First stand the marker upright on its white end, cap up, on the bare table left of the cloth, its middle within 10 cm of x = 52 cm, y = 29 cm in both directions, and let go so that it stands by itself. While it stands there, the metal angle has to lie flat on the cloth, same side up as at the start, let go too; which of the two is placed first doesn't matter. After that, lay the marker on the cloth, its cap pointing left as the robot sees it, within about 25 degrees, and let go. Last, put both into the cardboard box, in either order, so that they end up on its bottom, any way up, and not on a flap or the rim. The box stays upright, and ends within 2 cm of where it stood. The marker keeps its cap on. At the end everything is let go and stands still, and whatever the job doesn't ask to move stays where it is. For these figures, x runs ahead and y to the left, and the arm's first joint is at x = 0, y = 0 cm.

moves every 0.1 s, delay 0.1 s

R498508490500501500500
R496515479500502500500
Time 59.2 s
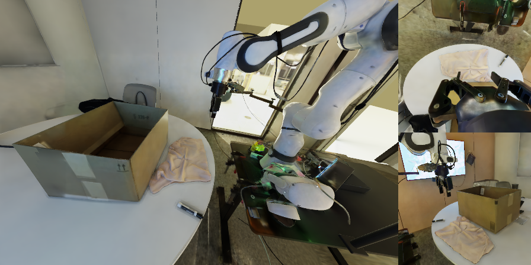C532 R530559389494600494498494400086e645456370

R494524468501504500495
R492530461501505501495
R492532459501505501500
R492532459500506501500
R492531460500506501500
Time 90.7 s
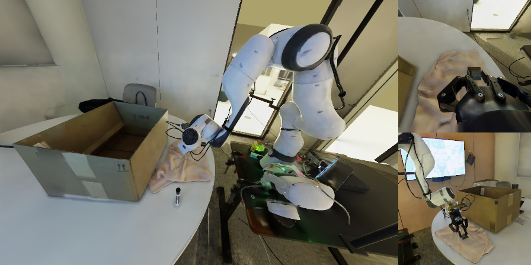C532 R516624408513567573599498485039e575482362

R472513523505497501490
R475510521505498502490
R477508518504499502490
R479506517504499502490
R480503517504500503490
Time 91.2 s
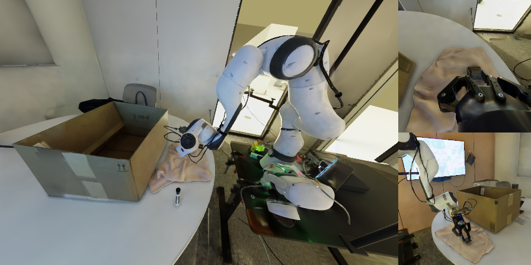C532 R513631411511567573599497488039e570488363

R482502516505500503490
R483502516505500503490
R483503515505500503490
R483502515505501503490
R483500515505501504490
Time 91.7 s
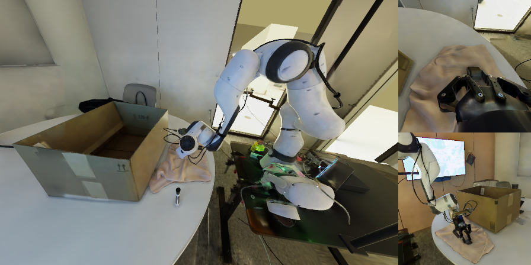C532 R512634411511567573599496489039e568490363

R484500514504501504490
R485500514504501503490
R485500514504501503490
R485499514504501503519
R485499514504501503519
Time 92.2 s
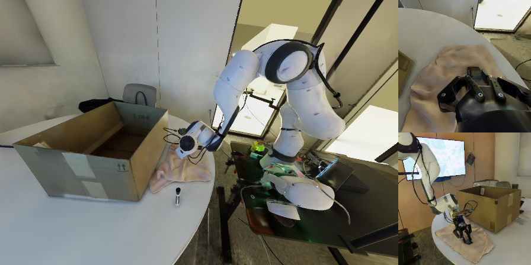C532 R511634412511567574599497489039e568491363

R487500512504501503519
R491499509503501502512
R495497505
R499496502
R501497500
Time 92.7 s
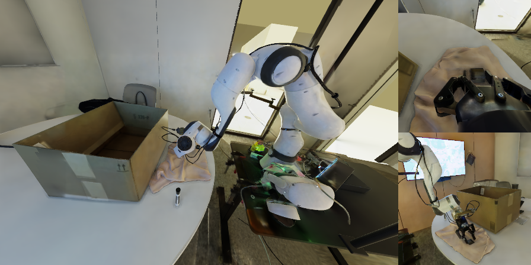C532 R508635415509565575599500488057e566493363

R502497499
R502497499
R502497498
R502498498
R501498498
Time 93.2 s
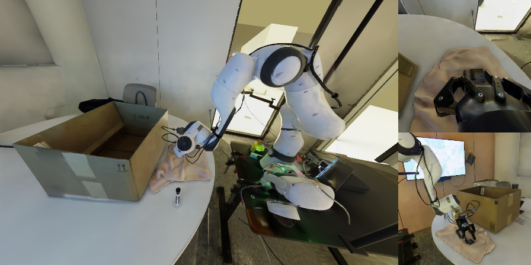C532 R508635415509565576599500488057e566493363

R501498498
R501498498
R501498498
R501498498
R501498499
R501498500
R501498500
R501498500
R501498500
R502499500
R502499500
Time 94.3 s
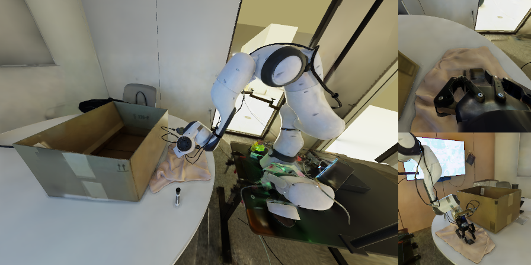C532 R507634415509564576599500488057e566493363

R502500500
R502500500
R502487498
R501473496
R500456486496500500500
R499443475491499500500
R501451463483500501500
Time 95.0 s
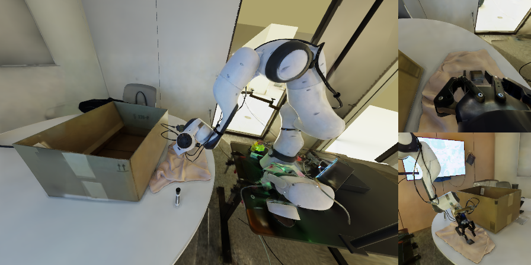C532 R507628414509565576599501488057e570488364

R502462456477500501500
R503479453473500502500
R502492453471499502500
R500500454471499503500
R498502454470499503500
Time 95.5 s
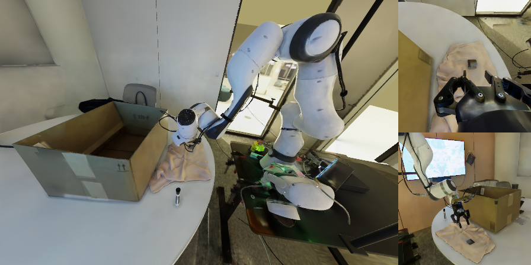C532 R506615397507582556599500487057e582475367

R496502453470499504500
R495500453471499504500
R494499454471499505500
R493498454471498505500
R493498454471499506500
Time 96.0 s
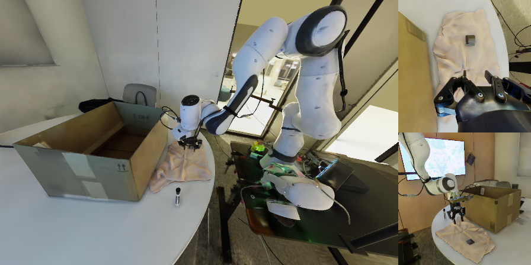C532 R506615381505596527599498486057e587471372

R492497455472499506500
R492497456472499506500
R491497456473499506500
R489497457473500507500
R488498457473500507500
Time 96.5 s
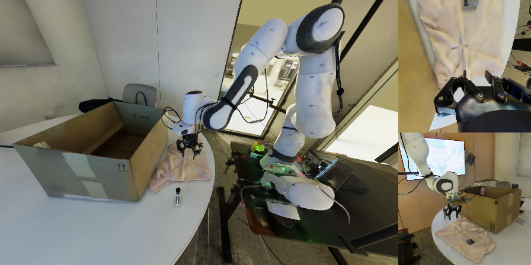C532 R506614361502599489599497488057e589470378

R487500457472500507500
R485502457472501507500
R483503458472501507500
R482503457471502507500
R481502459473502507500
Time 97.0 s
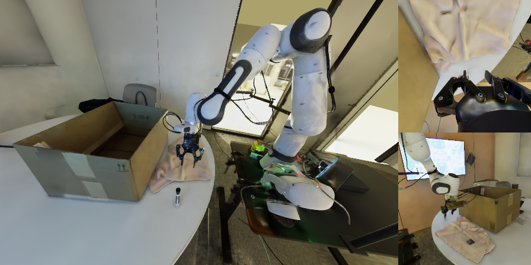C532 R506612344498590457599497490057e589472388

R480501464475503506500
R478501469478503506500
R477500480484503505500
R476500484486504505500
R476499486488504505500
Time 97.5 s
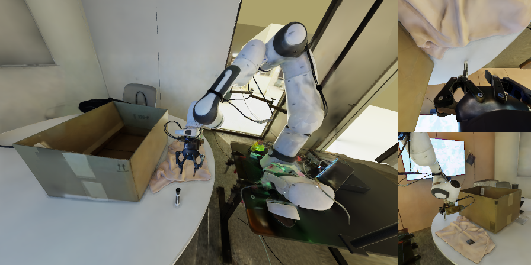C532 R507612332497578438600497491057e586479399

R477499487488504505500
R478499489489504505500
R478499491490504504500
R478500492490504504500
R479500492491504504500
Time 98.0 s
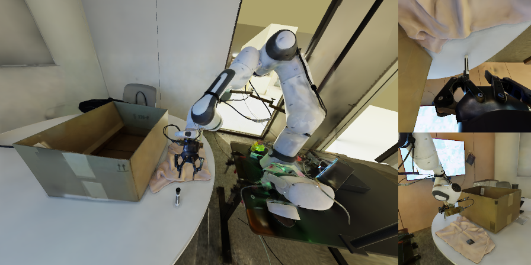C532 R506611326496570429600497491057e584484405

R479500493491504504500
R480500497493505504500
R480500500495505503500
R480500503496505503500
R481500503497504503500
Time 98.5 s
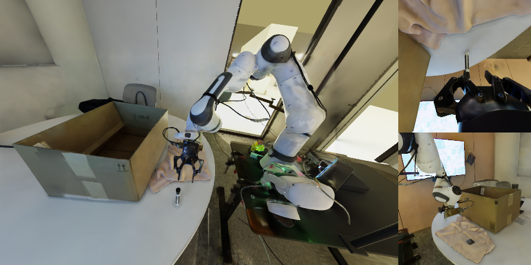C532 R505611323495566425600497491057e583488409

R481500503498504503500
R481500504498504503500
R484501503498503503500
R489502502498502502500
R495502501
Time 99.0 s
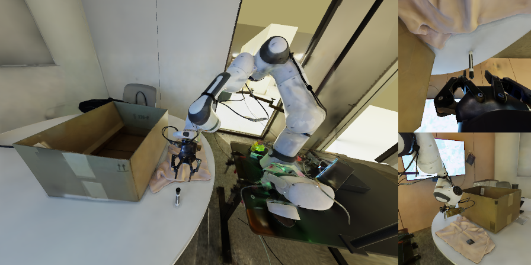C532 R502611324492565424599499489057e583489409

R499502500
hold
hold
hold
hold
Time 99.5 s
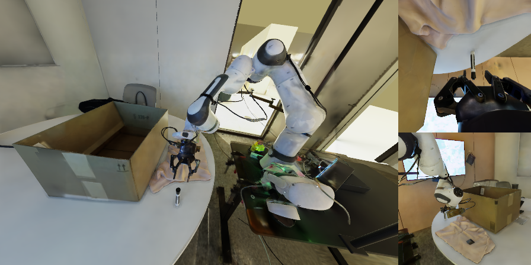C532 R500611324490563423599500487057e582491411

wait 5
R500507491
R499514483
R499517481
R498520479
R497522481
R495521484
R494520487
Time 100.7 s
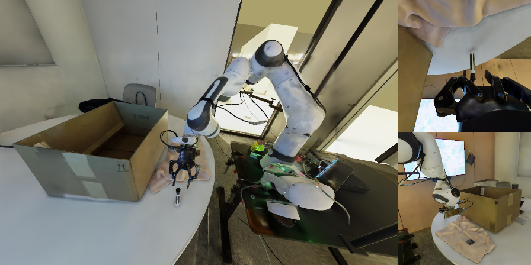C532 R501614318491565424599501489057e579493409

R493518489
R494516492
R494515492
R494514492
R494515492
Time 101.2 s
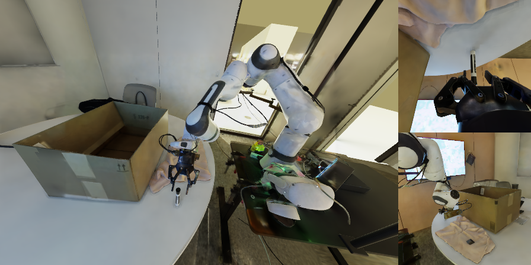C532 R500618314491564424599501488057e575497408

R495514492
R496513494
R496512496
R496510498
R496510499
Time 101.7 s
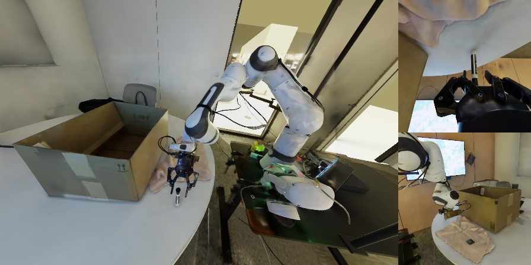C532 R500619312491564424599501488057e574499407

R496510499500501499460
R497510499500500499460
R498508499500500499460
R498506498499500500460
R499503499499500500465
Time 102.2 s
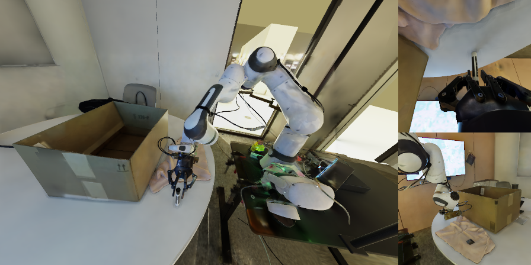C532 R499621312491564424599500488030e573500407

R499500500500500500474
R500500501500500500483
R501500501500500500484
R501500501500500500484
hold
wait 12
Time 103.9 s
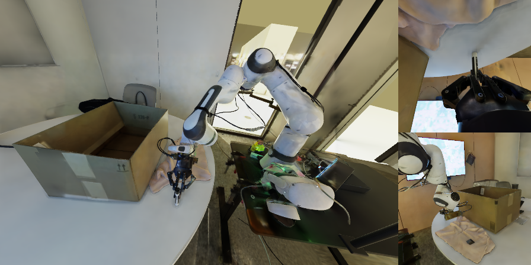C532 R499622312490564424599500487016e573500407

R502500499
R502500499
R502499499
R502499499
R502486501503500500490
R502472502506500499490
R504462512514500498490
R506455523522500497490
R510462534528499496490
R514472540532499495490
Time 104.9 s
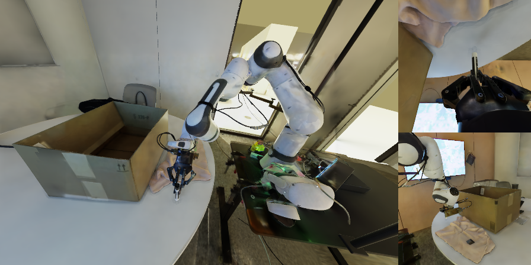C532 R498616315490570430599501487016e576493403

R516483546533499495490
R515488548532500495490
R514491548531501495490
R513491548530502496490
R512491546529502496490
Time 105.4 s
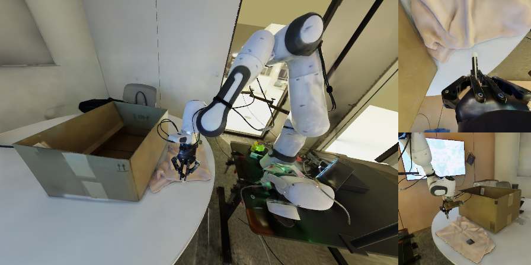C532 R503615331496592460599500489016e583475383

R512491544529502496490
R511490543528502497490
R510490542528502497490
R510490541528503497490
R509490541528503497490
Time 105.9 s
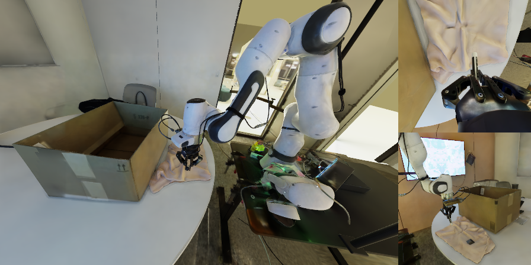C532 R507618348500600496600499490016e587471371

R507490541528503498490
R505489541528503498490
R502489541528503499490
R500489541528503499490
R498493541528503499490
